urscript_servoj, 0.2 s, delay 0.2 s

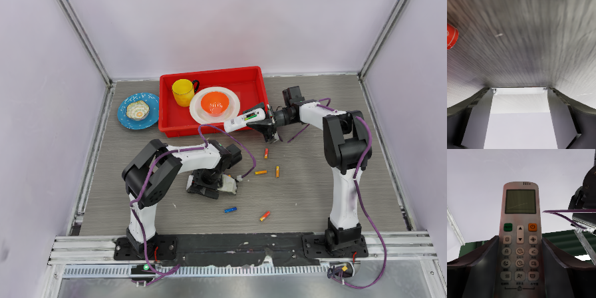R joints 12 124 84 -25 -83 116, 388 -42 174, -17 98 -10, -99 -17 1, 47. L joints -48 111 66 -57 -15 51, 228 158 10, 6 33 -94, -98 17 0, 66. Camera -176 18 947, 50 3 -86, -1 -100 -4
servoj([0.2179, 2.1602, 1.4651, -0.4382, -1.4522, 2.0172]) # right
rq_move(119) # right
servoj([-0.8291, 1.9364, 1.1590, -0.9979, -0.2695, 0.8842]) # left
rq_move(61) # left

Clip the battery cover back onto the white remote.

rq_move(151) # right
servoj([-0.8291, 1.9364, 1.1582, -0.9991, -0.2696, 0.8812]) # left
rq_move(80) # left
